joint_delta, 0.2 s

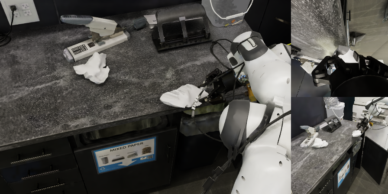R joints -52 38 5 -90 45 111 -133, 559 -374 60, 42 57 -71, -85 51 -10, 57. Camera -7 204 1036, 53 -31 -79, -51 -86 0

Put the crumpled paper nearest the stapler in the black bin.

R439440482371538519433461
